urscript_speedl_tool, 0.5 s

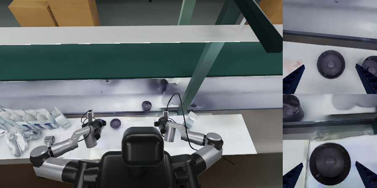R 200 1256 536, -2 77 63, 100 0 2, 103. L -331 1187 506, -13 71 69, 98 0 18, 103. Camera 1321, 1 84 54, 100 -2 0

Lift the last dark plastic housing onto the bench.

speedl(in_tool([0.089, -0.092, 0.030, 0.10, 0.03, -0.13]), a=5) # right
rq_move(0) # right
speedl(in_tool([0.000, 0.000, 0.000, 0.00, 0.00, 0.00]), a=5) # left
rq_move(0) # left
